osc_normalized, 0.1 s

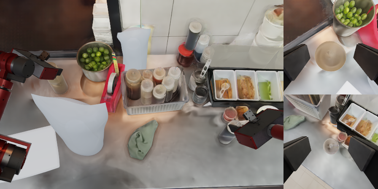R 400 -369 216, 47 29 -83, 53 -85 1, 68. L 666 325 188, 41 -28 -87, -56 -83 0, 78. Camera 65 -11 1197, 42 -2 -91, -4 -100 0

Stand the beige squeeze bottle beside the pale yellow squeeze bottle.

[0.000, 0.000, 0.000, 0.000, 0.000, 0.000, -0.71, -0.001, 0.001, 0.036, 0.000, 0.000, 0.000, -1.00]
